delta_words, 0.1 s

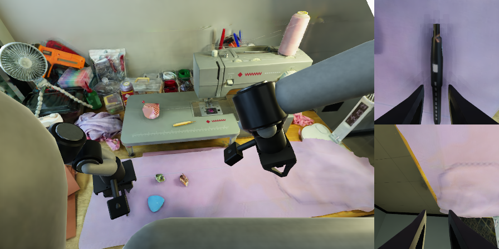R 227 394 234, 47 86 -17, 11 14 98, 25. L -187 522 236, 0 100 -3, -92 -1 -39, 28. Base. Camera 545, 0 72 70, 100 0 0

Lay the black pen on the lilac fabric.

R right 0 open 1 L down 1 near 1 tipaway 0 open 1 B500500500
